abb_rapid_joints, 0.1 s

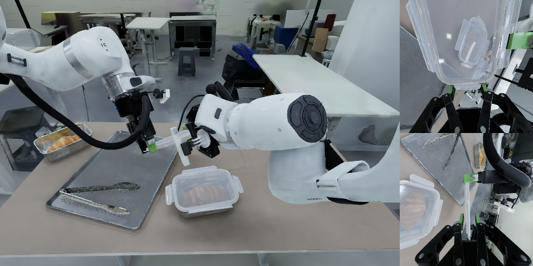R joints -14 -22 52 -147 -45 194 -31, 405 29 219, 64 51 -57, 45 35 82, 30. L joints -19 -1 1 -118 -30 95 44, 390 148 166, -46 -37 -80, -63 -50 59, 68. Camera -54 22 559, 80 -4 -59, -2 -100 3
T_ROB_R: MoveAbsJ [-14.1,-21.9,52.3,-147.3,-45.5,194.5,-31.3], vmax, fine, tool0;
T_ROB_R: g_MoveTo 30.4;
T_ROB_L: MoveAbsJ [-19.2,-1.1,0.9,-118.0,-29.7,95.1,44.0], vmax, fine, tool0;
T_ROB_L: g_MoveTo 67.6;

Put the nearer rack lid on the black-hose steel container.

T_ROB_R: MoveAbsJ [-14.5,-21.8,52.2,-147.5,-45.7,195.1,-31.4], vmax, fine, tool0;
T_ROB_R: g_MoveTo 30.7;
T_ROB_L: MoveAbsJ [-19.2,-1.2,0.9,-118.0,-29.7,95.0,44.0], vmax, fine, tool0;
T_ROB_L: g_MoveTo 27.4;
